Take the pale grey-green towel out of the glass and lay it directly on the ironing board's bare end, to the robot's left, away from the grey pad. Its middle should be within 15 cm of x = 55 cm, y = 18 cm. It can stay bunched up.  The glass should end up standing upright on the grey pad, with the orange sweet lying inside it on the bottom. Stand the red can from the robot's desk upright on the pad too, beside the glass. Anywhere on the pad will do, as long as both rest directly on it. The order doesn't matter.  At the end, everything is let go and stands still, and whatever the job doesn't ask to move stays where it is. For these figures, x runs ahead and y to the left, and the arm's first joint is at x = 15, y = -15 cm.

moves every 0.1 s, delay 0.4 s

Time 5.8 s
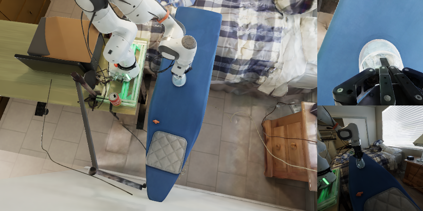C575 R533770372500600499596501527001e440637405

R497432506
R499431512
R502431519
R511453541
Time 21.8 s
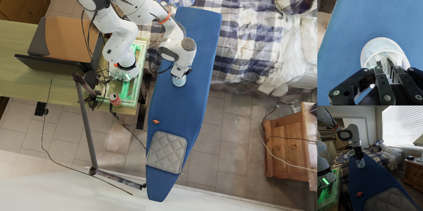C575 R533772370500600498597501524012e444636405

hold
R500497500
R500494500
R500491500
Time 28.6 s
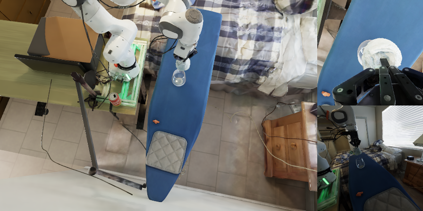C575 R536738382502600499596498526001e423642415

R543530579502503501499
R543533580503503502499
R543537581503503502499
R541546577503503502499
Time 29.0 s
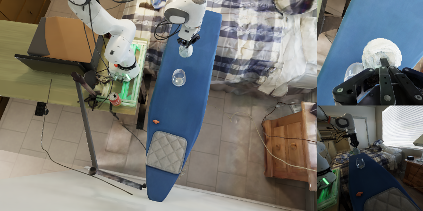C575 R543744409501600496596500527001e429640414

R541553572502503502499
R535557555503503502499
R530558541504503502499
R524548524504503502499
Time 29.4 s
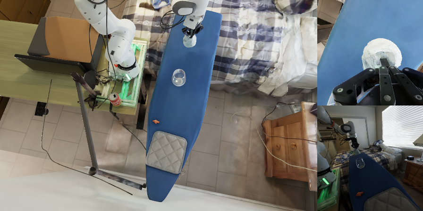C575 R552754432501600496596500527001e444638411

R520537514504503502499
R517522509503503501499
R516511507502502500499
R514504506
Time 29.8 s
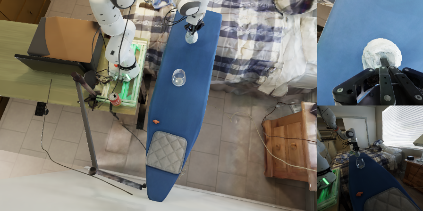C575 R556767444501600496596501527001e462637407

R513501505
R512501504
R512502504
R510502503
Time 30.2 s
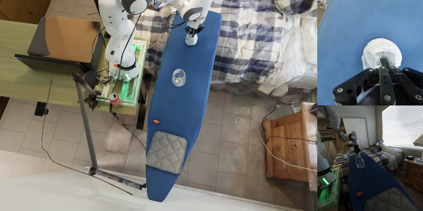C575 R558774446498600498596502526001e472639404

R507503503
R504503501
R501501501
hold
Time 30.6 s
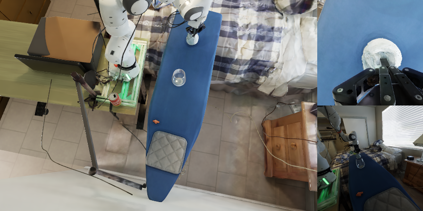C575 R560774447499600498597501525001e473640404

hold
hold
hold
hold
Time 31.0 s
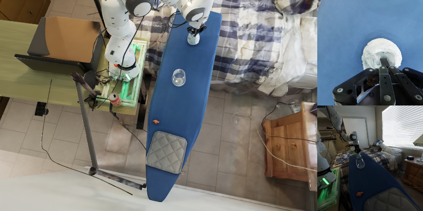C575 R561775447499600499597501524001e475640403

R499500498
R499500498
R499500498
R499500498
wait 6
R499500499500500500531
R499500499500500500531
R499499499500500499528
R500499500500500499519
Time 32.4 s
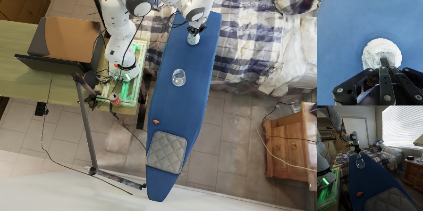C575 R561775447499600499597501525001e475640403

R501498500500500499510
R501498500
hold
hold
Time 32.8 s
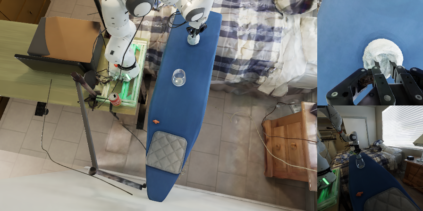C575 R561775447499600499597501525027e475640403

hold
hold
R499488501
R499475501
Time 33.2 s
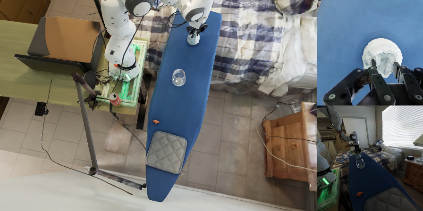C575 R561775447500600499597501525032e475640403

R496454493
R491436484
R483438461500497502500
R476447441501495503500
R469466425505490506500
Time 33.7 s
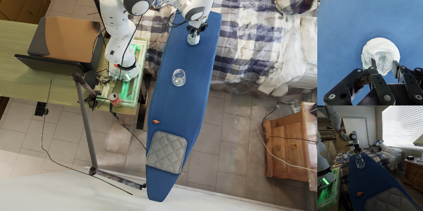C575 R561771447501600500597500523032e469639405

R464483417508486508500
R462493417510483510500
R462498420512482511500
R463499424513481512500
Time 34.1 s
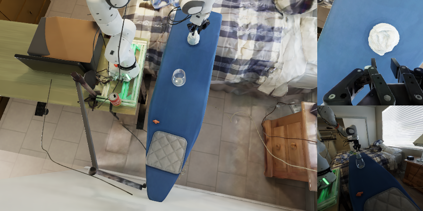C575 R557754432499600500596501526032e454637408

R465498426514481512500
R466497425513481512500
R467497423513480512500
R469497422512480513500
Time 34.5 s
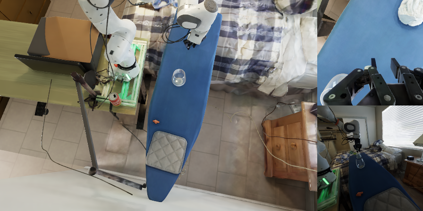C575 R548753408491599506592506539032e446637408

R473497421513480514500
R476498419513480514500
R477499417514480514500
R477500415514481515500
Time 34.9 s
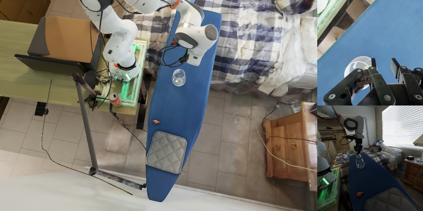C575 R536753384480597515583509555032e446636404

R477500414514481515500
R478500413514481515500
R478500412514481515500
R478503411514481515500
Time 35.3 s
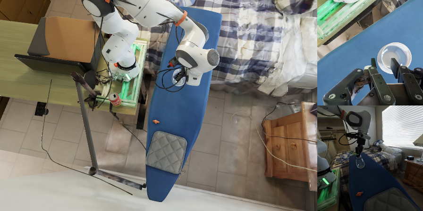C575 R525751357465592520568510572032e455636395

R477505410514481515500
R478517412513482515500
R479528415513482515500
R484547430511486513500
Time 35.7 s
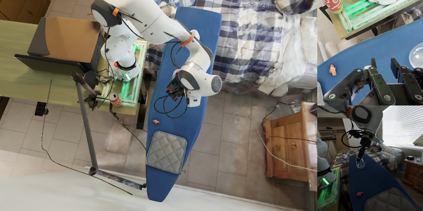C575 R515751333452585522553508585032e466639384

R489563445510489511500
R496563464507493508500
R501558476504495505500
R503537483502497504500
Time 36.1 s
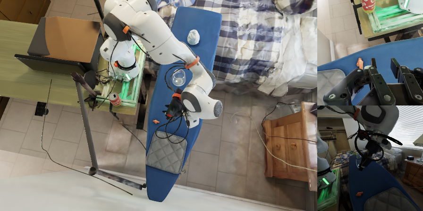C575 R506757309440577520537504593032e477646371

R504519486501498503500
R504506487
R503501488
R502501490
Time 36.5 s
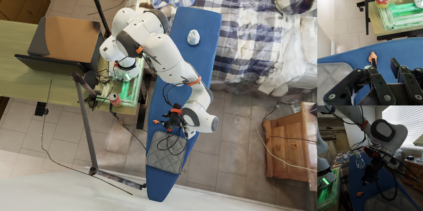C575 R504774303435573522532501595032e485653362

R500502491
R499503493
R499503495
R499502498
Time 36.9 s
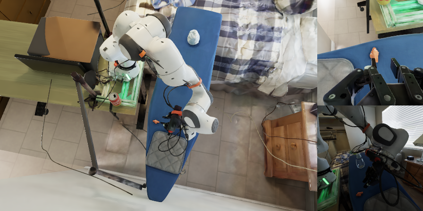C575 R505775302435573521532501595032e487656360

hold
hold
R500497501
R500497501
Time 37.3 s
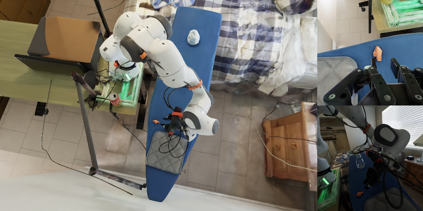C575 R505776300434572521531501595032e488657359

R500498502
R500499502
R500499502
R500499502
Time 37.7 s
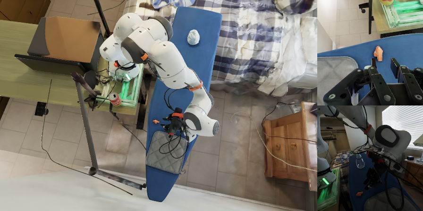C575 R505776300433571521531501595032e489658358

R500499502
R499499502
R499499501
R499499501
R499499501
R499499501
R499499501
R499499501
R490506503
R480513504
R474521505
R472527505
R477525504
R482521504499499497500
R490513501499499497500
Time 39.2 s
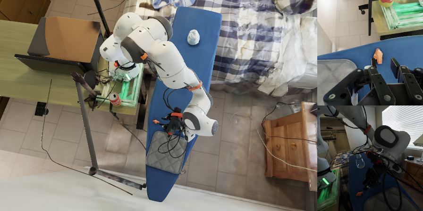C575 R501777301432570522532501595032e488657358

R496508500498499497500
R500504498498500497500
R501503498498500497500
R501504497498500497500
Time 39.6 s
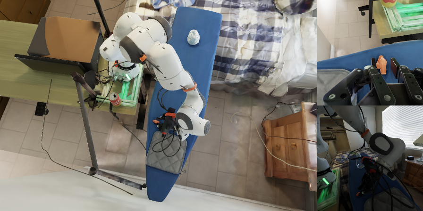C575 R495783302431569522531500595032e488657358

R501505498
R500504498
R500503499
hold
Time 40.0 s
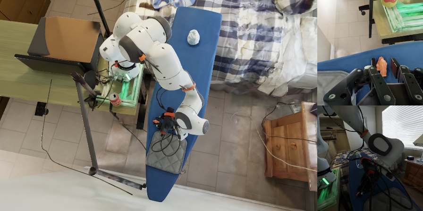C575 R495783303432570522531500595032e487657358

hold
R501500501500500500467
R501500501500500501467
R500500500500500501471
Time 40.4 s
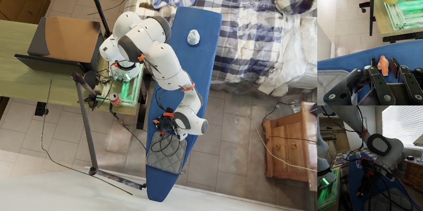C575 R495784302433571521531501595032e487656358

R500500500500500501481
R499500500500500500483
R499500500500500500483
R500487501500500500483
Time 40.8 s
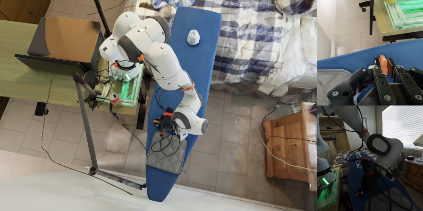C575 R495785302433572521530501595017e486656358

R501475502
R509458519498502497490
R516446536497504494490
R526444557494508487490
R532447573491511481490
R534454583489513477490
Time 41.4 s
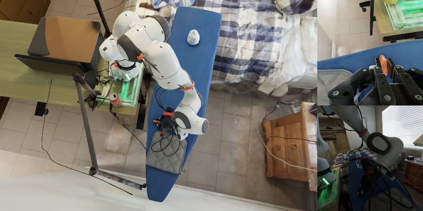C575 R495782302434572520531502595017e485654360

R534461586488513475490
R533466587487513474490
R532469586487514473490
R533470585487514473490
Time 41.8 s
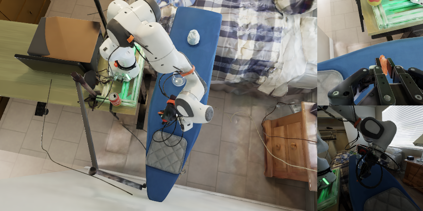C575 R506766317446582519540505592017e473644375

R533470584487514473490
R533472582488513474490
R533474580489512474490
R526485565492509480490
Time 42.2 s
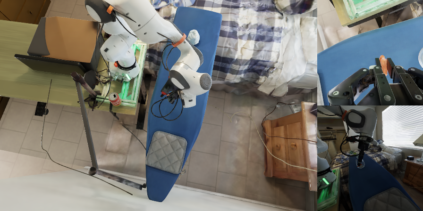C575 R518756341470595511553507585017e453637395

R520496551496506486490
R512502530499504492490
R509503516502502495490
R508502509503501497490
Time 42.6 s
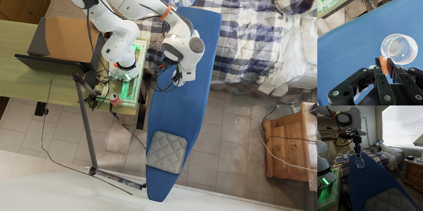C575 R529749364493600499563505577017e435638409

R508500507504500497490
R508498507504500497490
R508498507504500498490
R507498506503500498490
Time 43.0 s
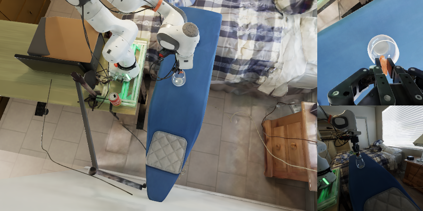C575 R530750369498600495566505575017e427641414

R505498504
R504498503
R503499501
R502499500
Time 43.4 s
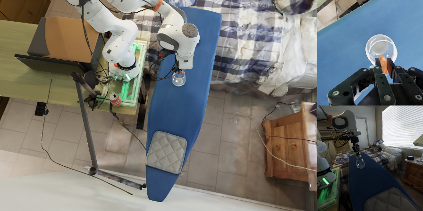C575 R531750371500600497567502574017e427641414

hold
hold
hold
hold
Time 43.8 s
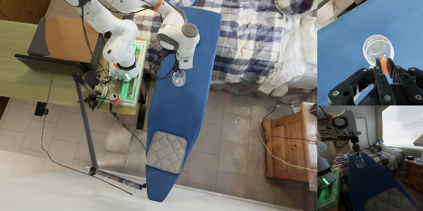C575 R531750371501600498567501574017e427641413

hold
hold
hold
hold
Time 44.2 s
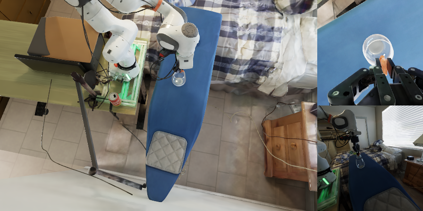C575 R532749371501600498566500575017e427641413

hold
hold
hold
hold
R497510500
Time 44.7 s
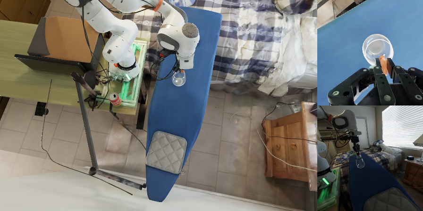C575 R532749371501600499566500575017e428640413

R496520501
R496537501
R496551501
R496553501
R497549502
R498538502
R499529502
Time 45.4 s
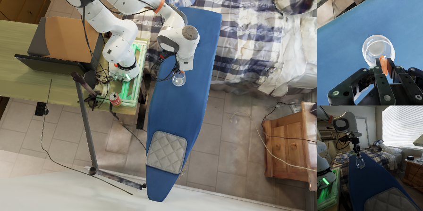C575 R532754371501600499567500575017e430640411

R499518502
R499510501
R498505501
R498503501
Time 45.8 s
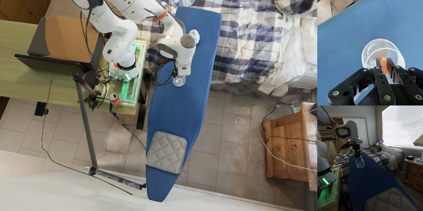C575 R531767371500600500566500575017e438637407

R498502501
R498502501
R497502501
R497501500
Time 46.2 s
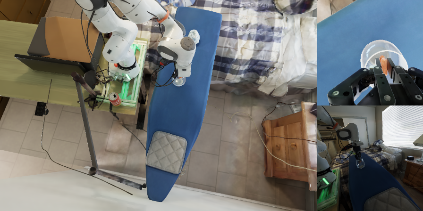C575 R531770371500600500566500575017e441637406

R497500499
R498499499
R499498499
R499497499
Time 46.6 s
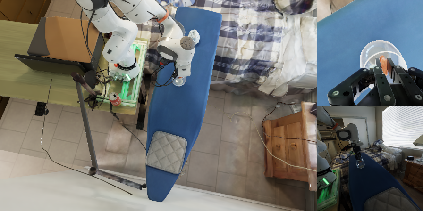C575 R531771372500600499566500576017e441637406

R499498500
hold
hold
R499500500500499501514
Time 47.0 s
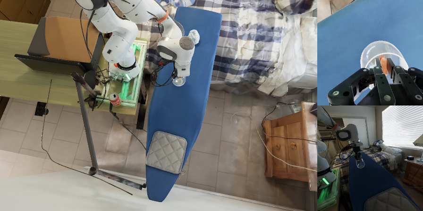C575 R531771371501600499566500575017e441637406

R500500500500499501512
R500500500500500501512
hold
R500487500
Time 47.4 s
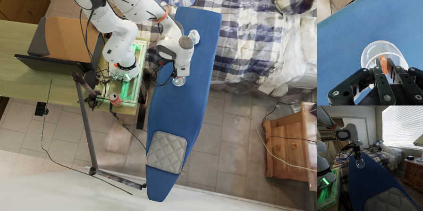C575 R531771371501600498566501575017e440637407

R500475500
R500462500
R501454499
R501464499
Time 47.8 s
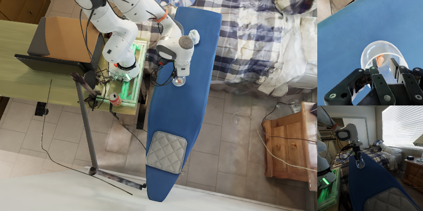C575 R531771372501600498566501575029e440637407

R501477499
R500489499
R500496500
R500498500
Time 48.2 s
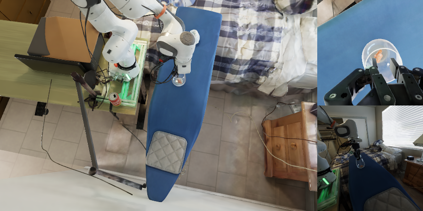C575 R531762372500600498566501575029e434638410

R500498500
R501498500
R502498500
R503498500
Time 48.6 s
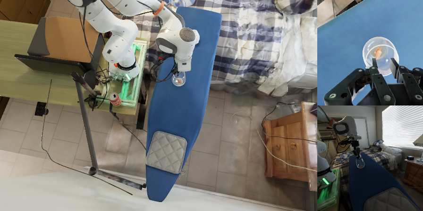C575 R531758372501600497566501575029e431639412

R502500501
R502501501
R501502501
R501502501
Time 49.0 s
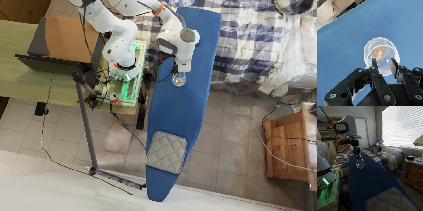C575 R530758371501600498567501574029e431639412

hold
hold
hold
hold
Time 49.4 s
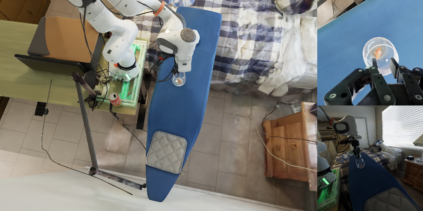C575 R531758372500600499567501574029e431639411

hold
hold
R500500499500499499540
R500500499500499499540
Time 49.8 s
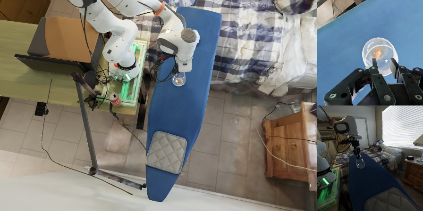C575 R531758372500600499567501575029e431639411

R500500499500500499540
R500500500500500499540
R500500500500500500536
R500500500500500500527
R501508500500500500518
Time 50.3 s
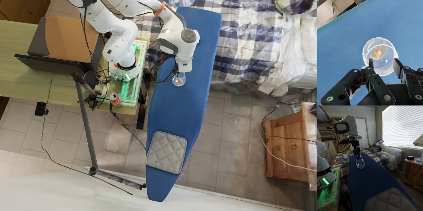C575 R531758371500600499566501575050e431639411

R501516500500500500509
R501522500
R500526501
R499527501
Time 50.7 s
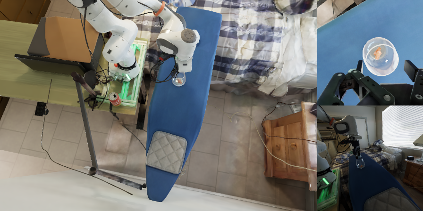C575 R531758371500600499566501575087e432639410

R499527501
R499520501
R498513501
R498507501
